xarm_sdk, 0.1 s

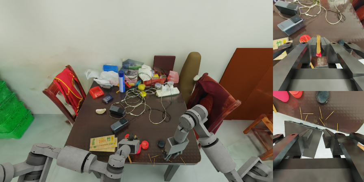R 386 -188 132, 0 1 -100, 28 -96 0, 27. L 492 10 141, 63 -18 -76, -15 -98 11, 9. Base. Camera 105 -1 900, 73 0 -68, -1 -100 0
right.set_servo_cartesian([386.3, -188.2, 131.6, -179.7, -0.3, 16.4])
right.set_gripper_position(313)
left.set_servo_cartesian([491.7, 9.6, 141.3, 171.9, -39.9, -3.4])
left.set_gripper_position(101)
base.move(0.0, 0.0, 0.0)

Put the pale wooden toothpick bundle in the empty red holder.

right.set_servo_cartesian([386.3, -188.0, 131.6, -179.7, -0.2, 16.3])
right.set_gripper_position(332)
left.set_servo_cartesian([492.0, 2.3, 139.0, 172.0, -43.0, -5.2])
left.set_gripper_position(73)
